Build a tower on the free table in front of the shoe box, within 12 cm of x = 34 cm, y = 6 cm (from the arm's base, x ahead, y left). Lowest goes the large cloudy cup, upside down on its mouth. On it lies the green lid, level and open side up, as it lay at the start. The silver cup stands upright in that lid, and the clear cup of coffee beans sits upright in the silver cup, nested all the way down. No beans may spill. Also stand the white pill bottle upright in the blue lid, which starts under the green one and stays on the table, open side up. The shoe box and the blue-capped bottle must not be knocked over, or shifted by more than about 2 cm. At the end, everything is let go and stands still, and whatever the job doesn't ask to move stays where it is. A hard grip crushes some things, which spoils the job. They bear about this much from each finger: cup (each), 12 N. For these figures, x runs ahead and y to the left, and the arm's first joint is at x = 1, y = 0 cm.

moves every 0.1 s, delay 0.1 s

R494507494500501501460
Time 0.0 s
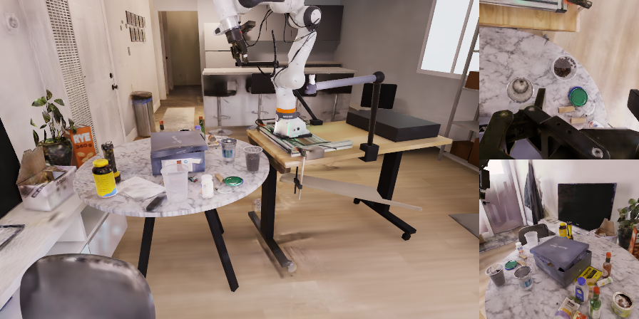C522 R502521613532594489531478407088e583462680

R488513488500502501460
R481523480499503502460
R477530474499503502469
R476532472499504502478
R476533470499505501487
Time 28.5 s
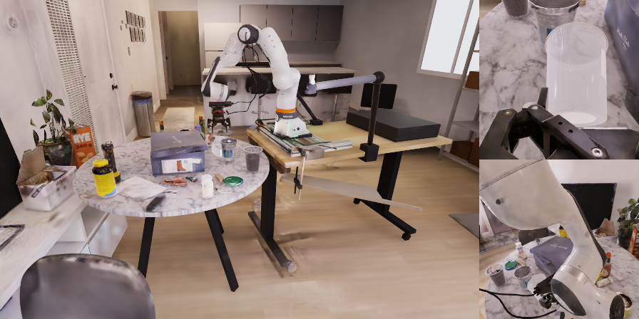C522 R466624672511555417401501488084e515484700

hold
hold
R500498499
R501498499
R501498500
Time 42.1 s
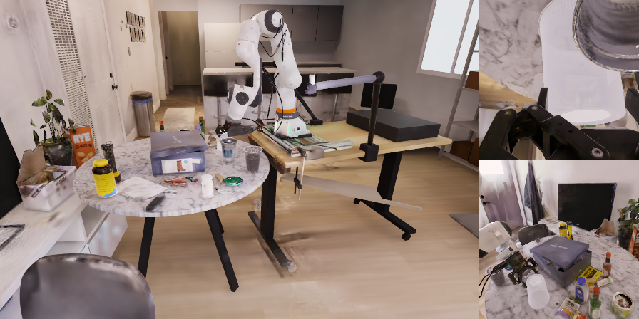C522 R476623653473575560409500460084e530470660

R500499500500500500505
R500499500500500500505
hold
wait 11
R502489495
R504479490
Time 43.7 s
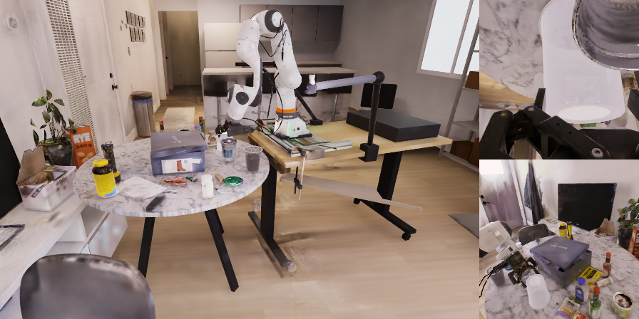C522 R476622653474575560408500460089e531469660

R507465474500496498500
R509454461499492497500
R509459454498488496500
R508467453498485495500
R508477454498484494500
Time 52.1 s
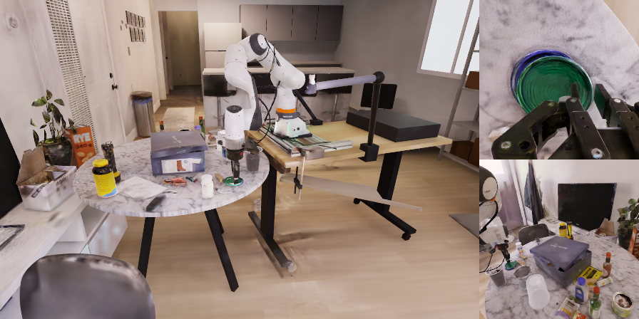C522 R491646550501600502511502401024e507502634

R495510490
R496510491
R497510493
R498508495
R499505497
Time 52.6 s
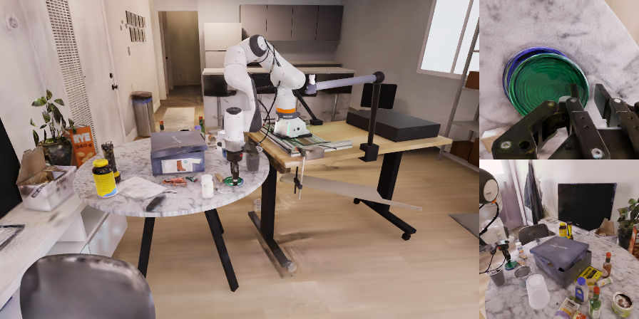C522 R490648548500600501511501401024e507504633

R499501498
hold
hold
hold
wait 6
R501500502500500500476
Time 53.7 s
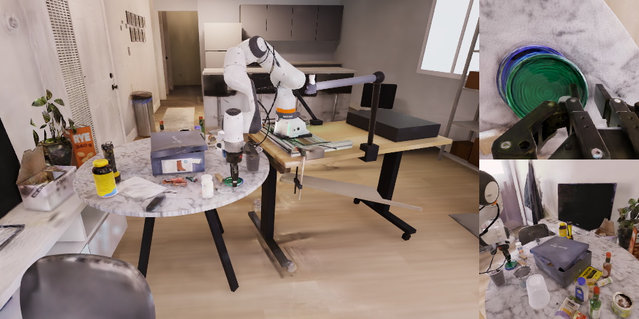C522 R489649547500600500511500401024e506505632

R501500502500500500476
R501500502500500500479
R501501503500500500488
R501501503
R501500503
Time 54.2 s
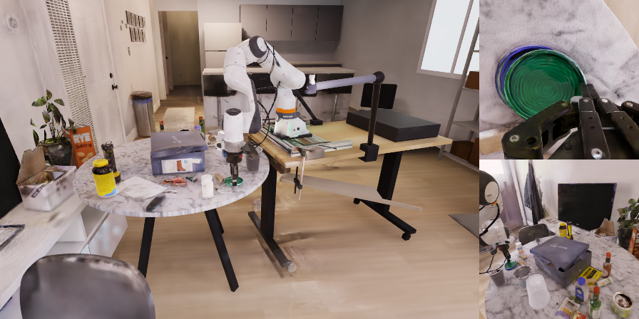C522 R489649547500600500511500401003e506505632

R501500502
R501500502
R500500502
R501500502
R501500502
R500500502
R500500502
R500500502
R500500502
R500500502
R500500502
R500500502
R500500502
R500500502
R500500502
R500500502
R500500502
R500500502
R500489503
R500477503
R499456509501503500498
R496435514501506500498
R495418521501510500498
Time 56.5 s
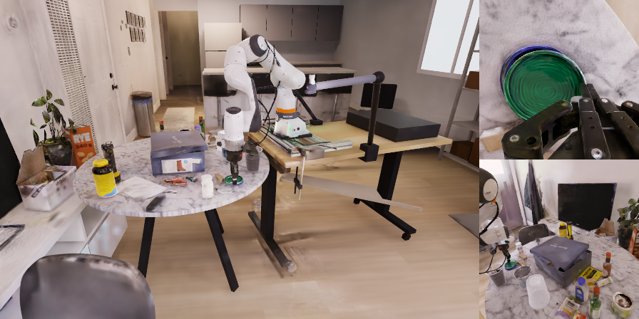C522 R489646548500600499510499401003e508502634

R497431519501508500498
R499430526501509500498
R500432534501510499498
R499428542501513498498
R496436548502512499498
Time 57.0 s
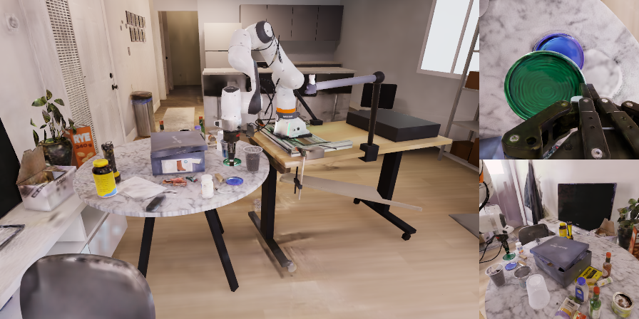C522 R486624555500600499496499400003e515486644

R495447551502510500498
R497458550502509500498
R501470537501505500498
R500477535500504500498
R498482535499505500498
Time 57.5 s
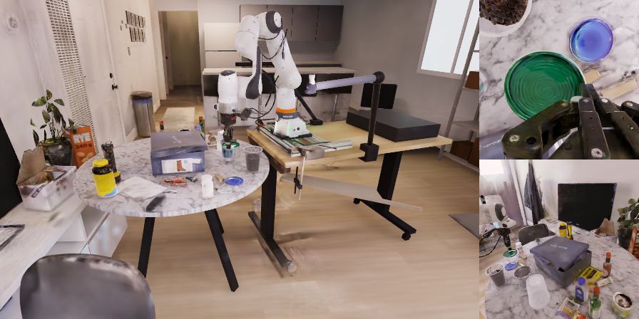C522 R483611573500600501480501402003e527473654

R495485539499506500498
R495486530498503500498
R495487530498503500498
R495488531498504500498
R493489536498505501498
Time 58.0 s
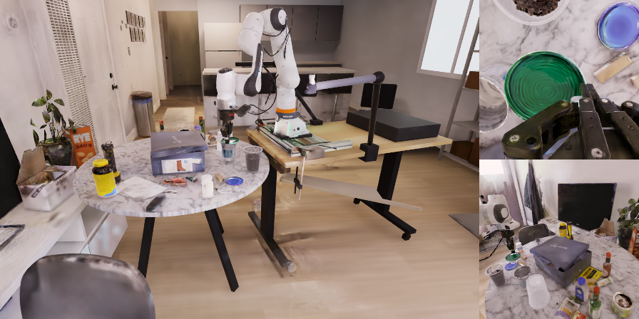C522 R481610588501600502470502405003e534468659

R494489528498503501498
R493489530498503502498
R492489532498503502498
R489490537499504502498
R490490529499502502498
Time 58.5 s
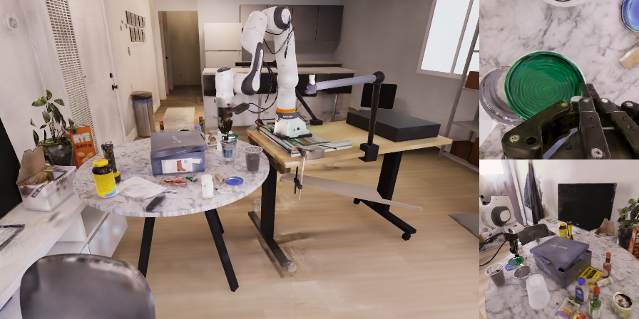C522 R479611602501600501461501408003e539466661

R489491530499503502498
R489491531498504501498
R488492536498504501498
R489491528498502501498
R489492530499503502498
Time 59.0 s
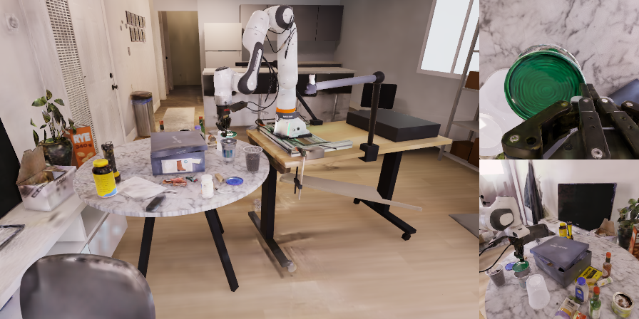C522 R476611618501600501452502412003e544464663

R489492531499503502498
R488493536499504502498
R489492528498502501498
R488492528498503501498
R489492525498502501498
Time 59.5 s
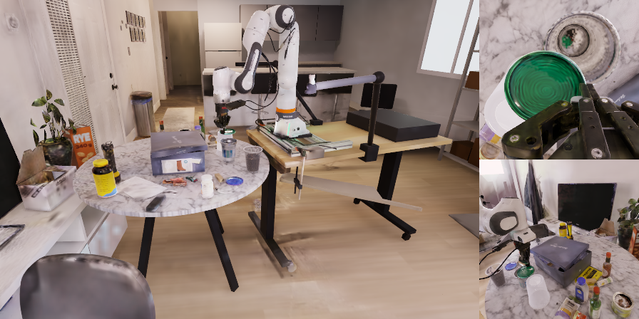C522 R473612632501600501444502417003e546463665

R489493524499502501498
R489493522499501502498
R490493517499501502498
R491492513
R492492509499499501498
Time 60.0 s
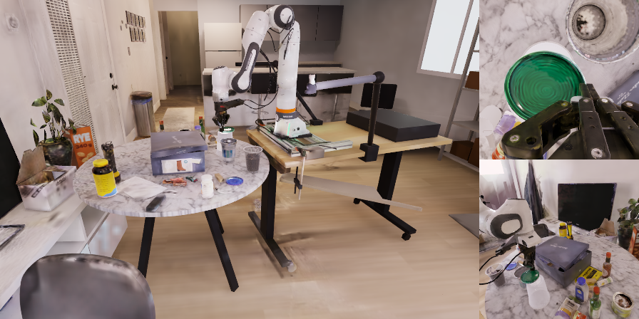C522 R471612643501600501438502421003e547463667

R492492506
R492492505498498501498
R492492504
R492492505498498501498
R492492504
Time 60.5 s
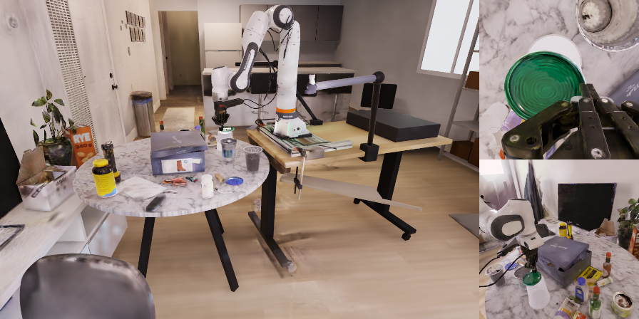C522 R470612647501600501436502423003e547463667

R493492501499497501498
R493492498499497501498
R494492496499497501498
R494492495499496501498
R494492495499496501498
R494492495499496501498
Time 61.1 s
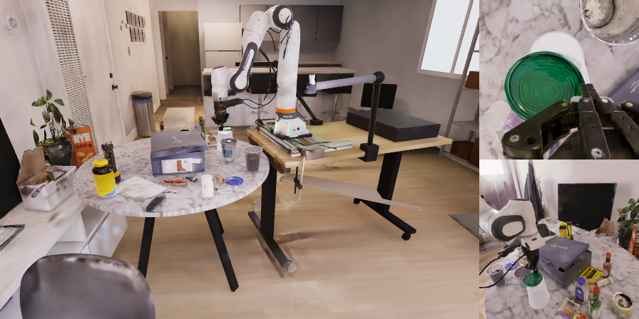C522 R470612649501600501436502423003e547463668

R494493495499497501498
R496494495
R497497496
R499499497
hold
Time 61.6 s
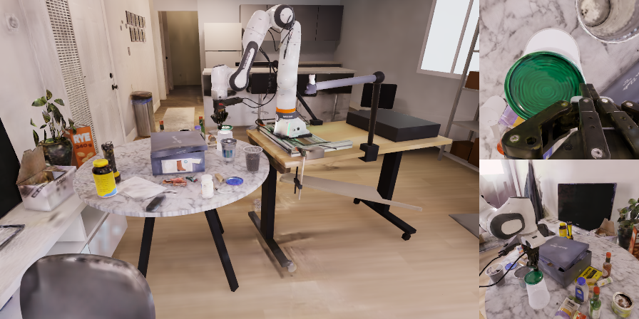C522 R468610648499600500438500422003e548462667

hold
hold
hold
hold
hold
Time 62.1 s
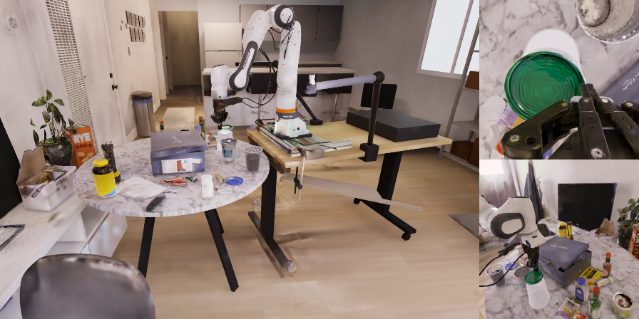C522 R468610648500600500438500421003e548462667

hold
R499505499
R498508499
R497511499
R496510500
R495511500
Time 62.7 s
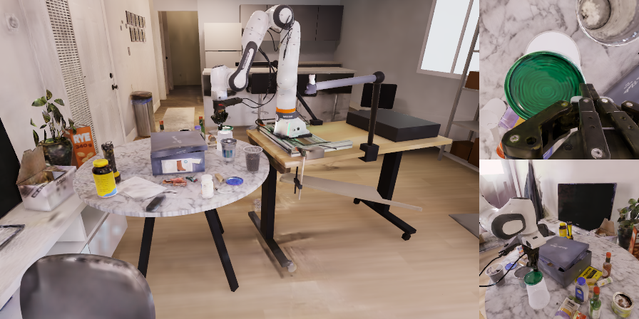C522 R469611647501600500438501422003e547463667

R495511501
R495512501
R495511501
R495508500500502503498
R495506500500502503498
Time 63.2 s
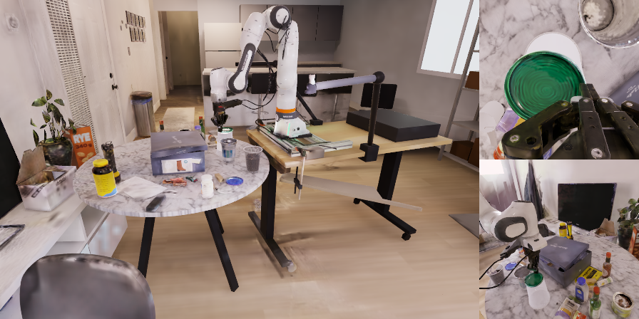C522 R469614648502600499439501421003e543463669

R495504501501502503498
R496503501501501503498
R496502501501501503498
R497502501
R499502501
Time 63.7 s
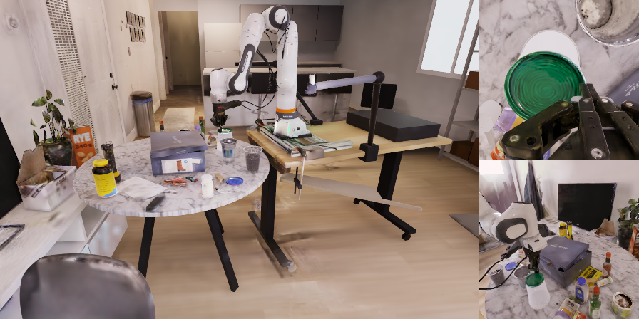C522 R468615647501600500439500421003e542464669

R501502501
R502501501
R502500500
R502500500
R502499499
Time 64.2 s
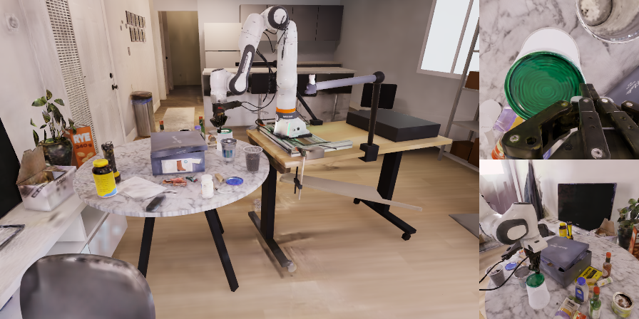C522 R467615648500600500438500422003e541464669

hold
hold
hold
hold
hold
hold
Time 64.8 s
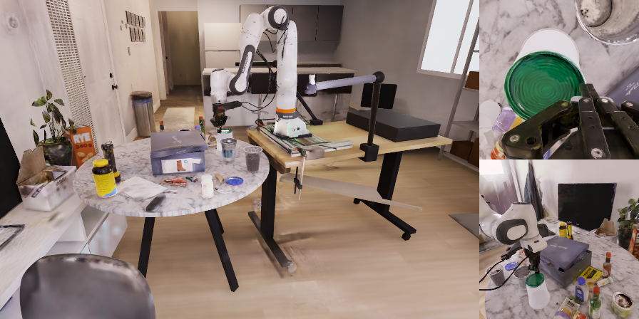C522 R467615647500600500438500421003e541464669

R501499501500501500514
R500499501500501500513
R500499501500500500511
hold
hold
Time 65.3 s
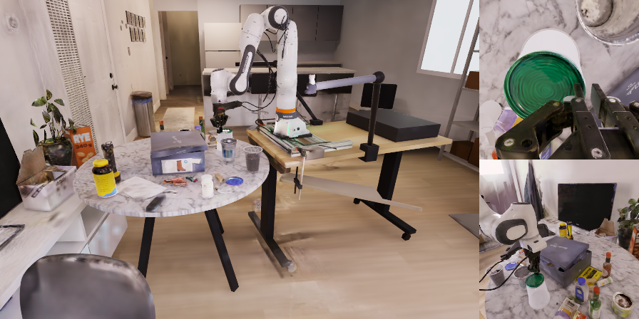C522 R468615648500600500438500422015e542464669

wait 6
R500490499
R500480498
R503477485504499496520
R507476471509497493520
R507481467509497493517
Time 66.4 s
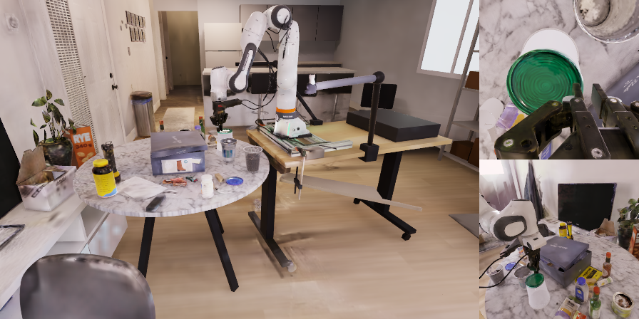C522 R468612647501600501438501422022e545463668

R507490460511497493509
R507498459512497492500
R506504458513498491500
R504509456512498490500
R501511459510499490500
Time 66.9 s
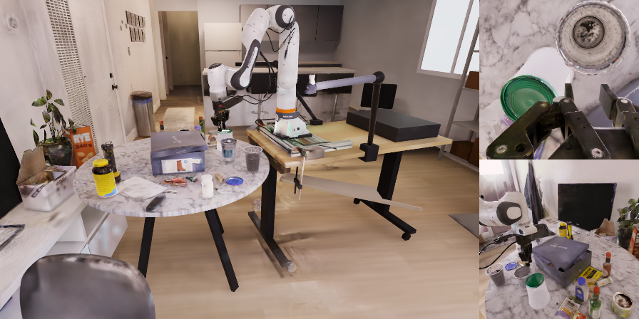C522 R473607633508598515443517420035e545463665

R499512464509499491500
R497511470508500493500
R496510475507500494500
R496508479505500495500
R496507482505500496500
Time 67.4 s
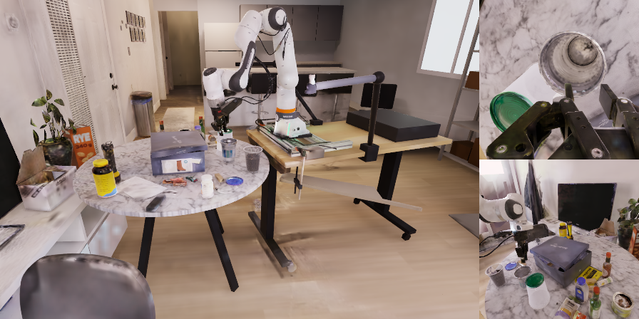C522 R475609622516595525447530421035e534467663

R496506485504500496500
R497506487504500497500
R497506487504500497500
R497506487504500497500
R496505490504500498500
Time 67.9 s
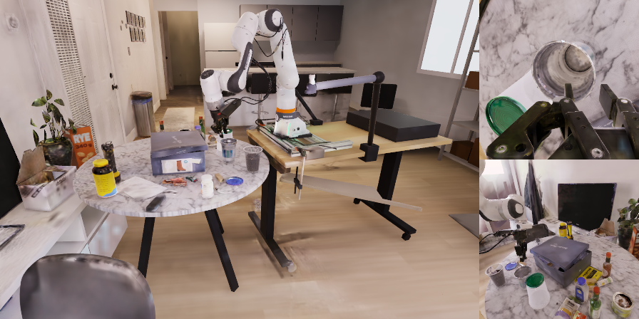C522 R475610617519594529449534421035e529470661

R495505493503501499500
R495504496
R495504498
R495504498
R495504498
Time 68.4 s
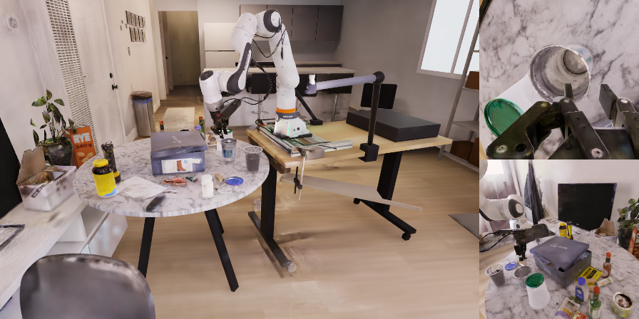C522 R475610616520593530449536422035e527471661

R496504497
R498503497
R499502498
hold
hold
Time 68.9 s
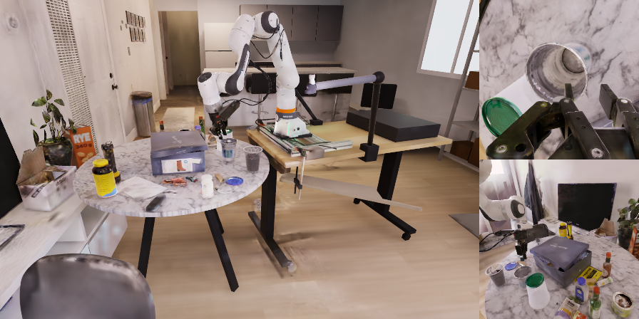C522 R474611615521593531449537423035e525473661

R500498501
R500498501
R500498502
R500499502
R500499502
R500499502
R500499502
R501499502
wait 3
R502509503
R503519505
R503528506
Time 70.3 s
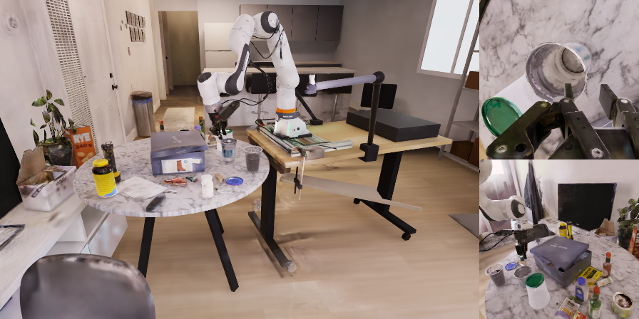C522 R474611615521593532449538423035e524473661

R501533504
R500534502
R499532500
R498525498
R498521497
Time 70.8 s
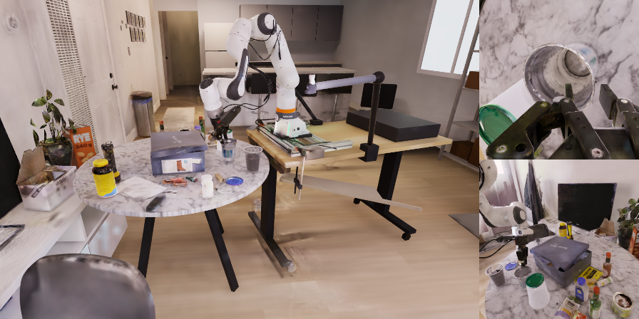C522 R476619618521592533449539423035e521475661

R498519497
R498518497
R499519497
R499520497
R500519496
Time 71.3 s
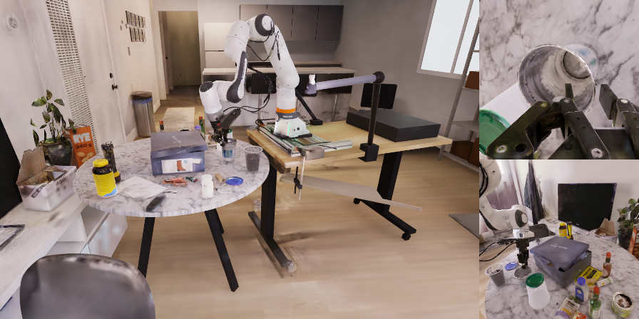C522 R475622619521592532449539423035e518477661

R500517496
R499514495
R499512495
R498510495
R498510496
